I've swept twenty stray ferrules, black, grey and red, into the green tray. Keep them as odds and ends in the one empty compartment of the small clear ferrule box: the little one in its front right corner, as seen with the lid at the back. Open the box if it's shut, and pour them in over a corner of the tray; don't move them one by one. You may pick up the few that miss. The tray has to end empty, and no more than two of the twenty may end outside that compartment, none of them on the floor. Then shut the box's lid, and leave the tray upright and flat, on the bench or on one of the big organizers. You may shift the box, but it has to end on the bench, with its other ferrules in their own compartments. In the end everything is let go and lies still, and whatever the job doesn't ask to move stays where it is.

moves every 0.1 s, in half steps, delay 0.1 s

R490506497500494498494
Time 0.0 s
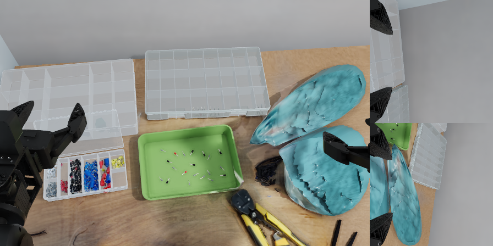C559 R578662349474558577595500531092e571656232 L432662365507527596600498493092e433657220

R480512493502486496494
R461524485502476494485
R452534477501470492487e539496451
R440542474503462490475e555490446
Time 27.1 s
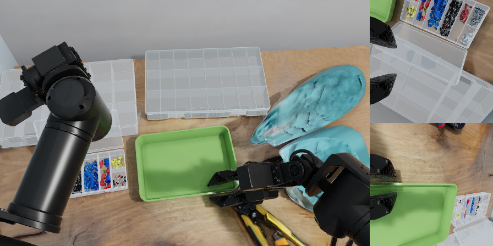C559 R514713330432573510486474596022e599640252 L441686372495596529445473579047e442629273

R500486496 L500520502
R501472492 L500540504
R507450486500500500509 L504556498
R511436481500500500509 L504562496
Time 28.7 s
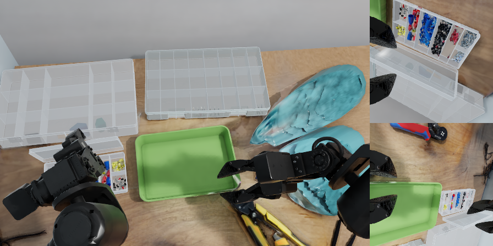C559 R519693327432573511486473595031e609634248 L447693344490579561448444564047e428652236

L510556431488500499500
L512562439482500497500
L509564453482500497500
L506564468484500497500
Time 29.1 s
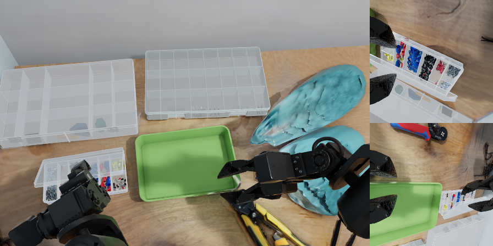C559 R519693327432573511487474595031e609634248 L448704333491584553447451569047e428655228

L503552482488500497500
L497538490492500499500
L498520494
L498508496
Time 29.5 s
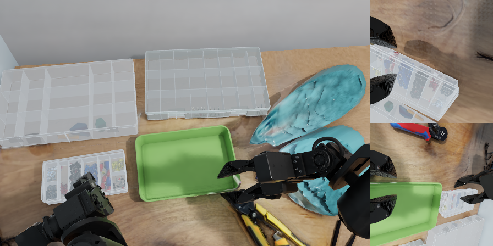C559 R519693327432573511487474595031e609634248 L449711330492587548447455572047e428655227

L498492496
L498478494
L500458500
L502448502
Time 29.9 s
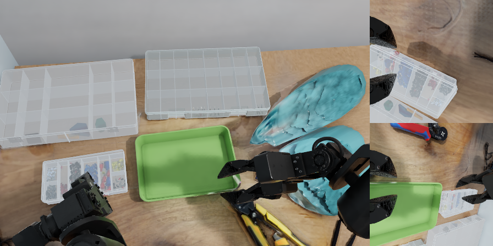C559 R519693327432573511487474595031e609634248 L449707329492588547446456572047e428655228

L502454504e499496512
L502468502e504500506
L502486498
L500496500
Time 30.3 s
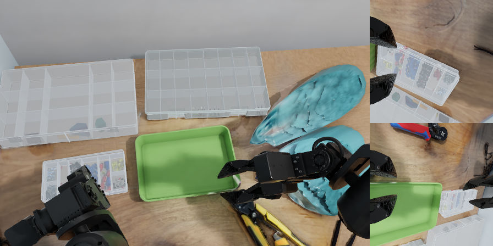C559 R519693327432573511487474595031e609634248 L449700330492587548447456572047e427654231

hold
hold
hold
hold
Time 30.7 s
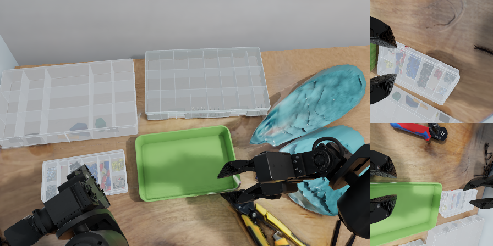C559 R519693327432573511487474595031e609634248 L449700330492587548447456572047e427654231

hold
hold
hold
hold
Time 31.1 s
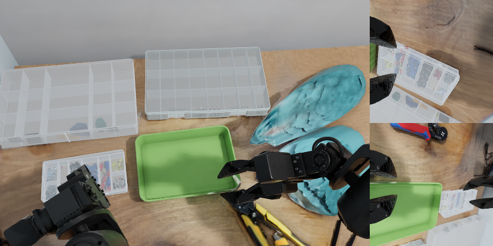C559 R519693327432573511487474595031e609634248 L449700330492588548447456572047e427654231

hold
hold
hold
hold
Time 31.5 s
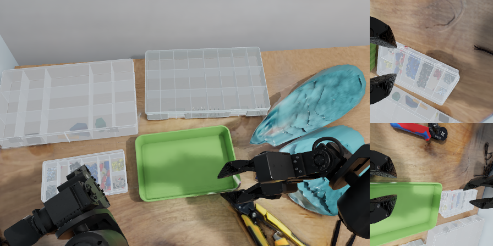C559 R519693327432573511487474595031e609634248 L449700330492588548447456572047e427654231

done
